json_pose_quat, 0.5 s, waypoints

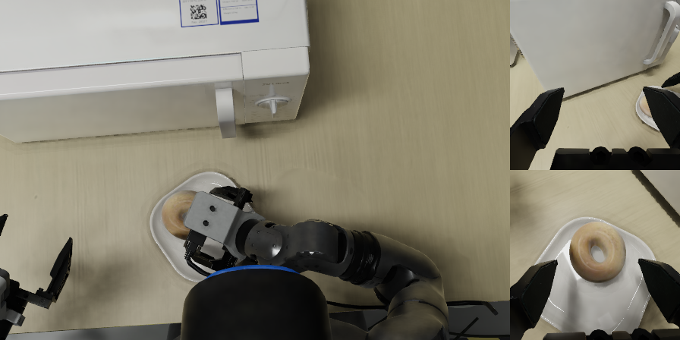R 180 75 53, 31 63 -71, 89 -45 -2, 81. L 164 272 184, 89 -37 -26, -39 -92 -1, 82. Camera 99 7 959, 16 -1 -99, -6 -100 0
{"right": {"position": [0.180, 0.075, 0.053], "rotation": [0.205, -0.790, -0.481, -0.319], "gripper": 0.081}, "left": {"position": [0.164, 0.272, 0.184], "rotation": [0.118, 0.777, -0.158, 0.597], "gripper": 0.082}}

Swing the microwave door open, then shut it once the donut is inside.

{"right": {"position": [0.190, 0.094, 0.022], "rotation": [0.200, -0.791, -0.480, -0.323], "gripper": 0.082}}
